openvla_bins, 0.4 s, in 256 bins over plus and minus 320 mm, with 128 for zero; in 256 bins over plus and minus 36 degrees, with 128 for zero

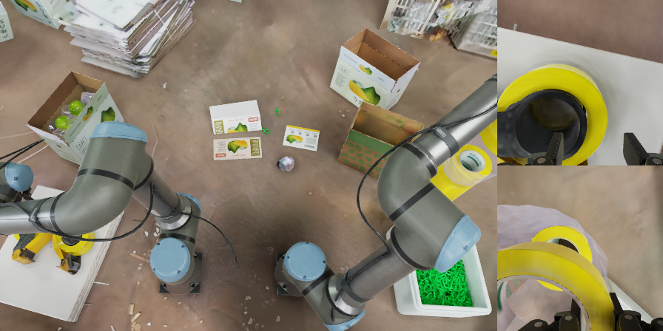R 766 -52 976, 0 46 89, 66 67 -35, 26. L -741 146 1178, 0 46 89, 2 -89 46, 54. Camera 1269, -1 -46 -89

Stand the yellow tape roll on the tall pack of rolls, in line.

134 140 162 128 128 128 0 128 128 128 128 128 128 156
